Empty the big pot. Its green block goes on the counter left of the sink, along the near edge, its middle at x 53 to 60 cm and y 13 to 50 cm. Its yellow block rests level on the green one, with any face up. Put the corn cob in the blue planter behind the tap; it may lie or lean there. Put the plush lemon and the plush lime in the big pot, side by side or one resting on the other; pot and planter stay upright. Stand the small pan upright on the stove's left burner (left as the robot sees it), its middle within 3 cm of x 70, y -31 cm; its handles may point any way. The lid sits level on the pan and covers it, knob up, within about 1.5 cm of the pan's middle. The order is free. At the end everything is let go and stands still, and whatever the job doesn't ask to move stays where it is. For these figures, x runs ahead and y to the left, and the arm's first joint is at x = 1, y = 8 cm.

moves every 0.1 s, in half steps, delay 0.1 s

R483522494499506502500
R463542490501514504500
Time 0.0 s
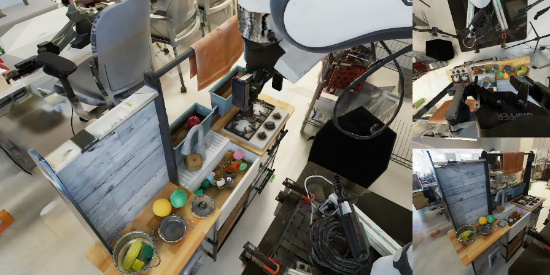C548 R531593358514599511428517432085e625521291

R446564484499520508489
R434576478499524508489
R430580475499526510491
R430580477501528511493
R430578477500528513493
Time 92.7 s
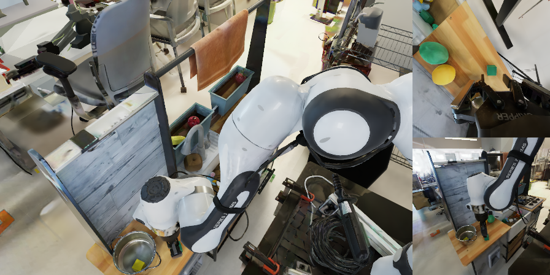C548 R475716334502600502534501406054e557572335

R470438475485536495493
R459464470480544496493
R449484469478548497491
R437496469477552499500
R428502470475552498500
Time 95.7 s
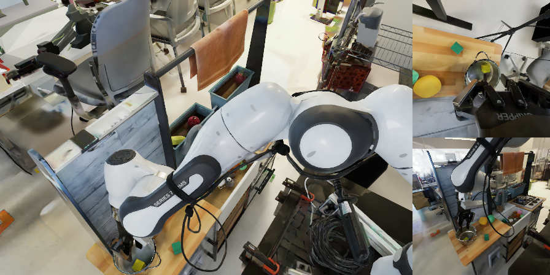C548 R447707323495595470457471414043e552584334

R504500499
R504500499
R504500499
R504500499
R504500499
R504500499
R504500499
R504498499
R504498499
hold
R502498501
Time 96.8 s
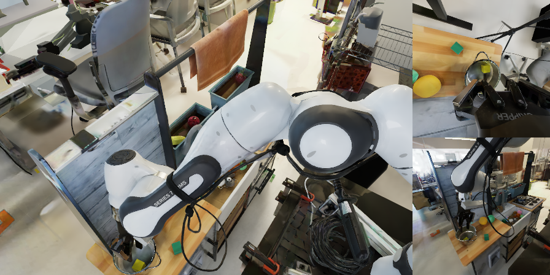C548 R448708322495595470458471414043e552584334

R501496503
R501496503
R501496503
R501496503
hold
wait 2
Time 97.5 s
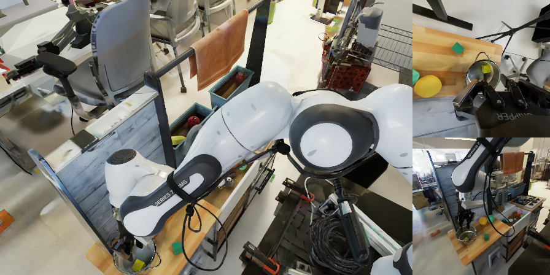C548 R448707323495595470458471414043e553584334

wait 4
R498506499
R498512499501498498500
R498516499
R498522499
R498528499503498499500
R497532501
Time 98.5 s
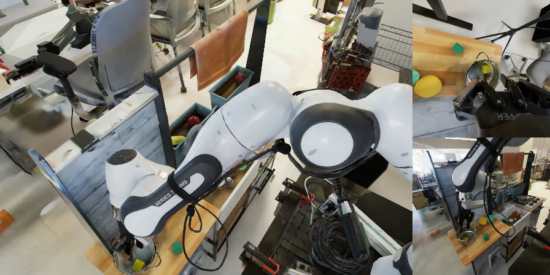C548 R448707323495595470458471414043e553583334

R496534501
R493536502
R492536506
R489536507
R489538507
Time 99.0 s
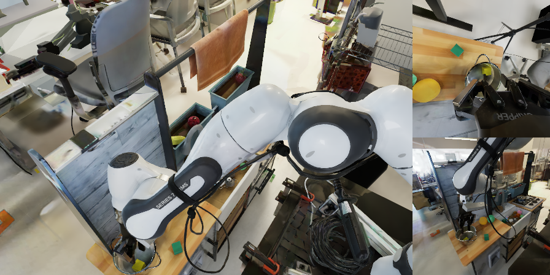C548 R450711322496595469458471414043e552585335

R487536506
R485538508
R483538507
R482536509
R482538509
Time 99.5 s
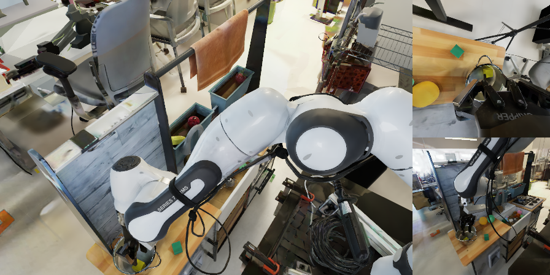C548 R450713321496595469458471414043e552586335

R482540509
R480538510
R479538506
R478538503
R478534503
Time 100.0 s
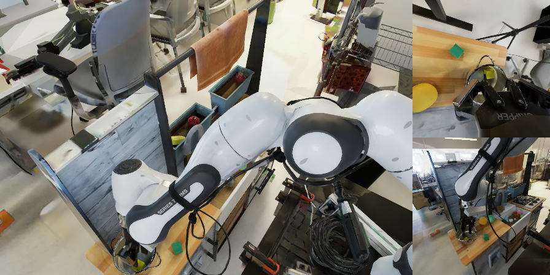C548 R450717321496595469457471414043e551589334

R477532501506498500500
R475530498506498500500
R475528498506498500500
R479526501
R481524506
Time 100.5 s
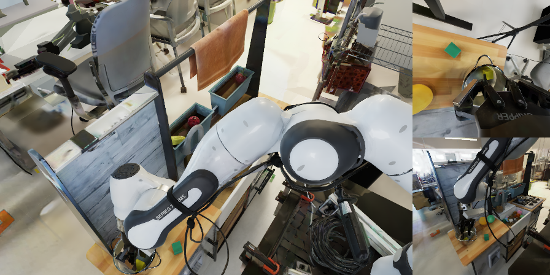C548 R449718319496595469458471414043e550591333

R484522510
R486522510
R486518510
R486510510
R489502509
